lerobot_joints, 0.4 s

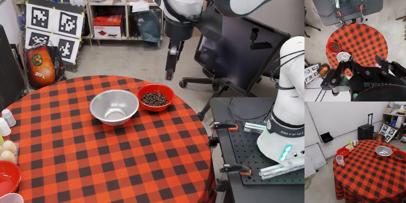R joints -1 -34 5 -141 0 113 16, 397 27 404, 10 -4 -99, 22 98 -1, 82. Camera 458 729 889, -1 -76 -65, -100 1 0
{"j1.pos": -1.2, "j2.pos": -33.9, "j3.pos": 5.3, "j4.pos": -141.1, "j5.pos": -0.3, "j6.pos": 113.4, "j7.pos": 16.1, "grip.pos": 94}

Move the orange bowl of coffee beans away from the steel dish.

{"j1.pos": -3.2, "j2.pos": -34.6, "j3.pos": -2.2, "j4.pos": -146.6, "j5.pos": 0.2, "j6.pos": 119.3, "j7.pos": 7.5, "grip.pos": 86}
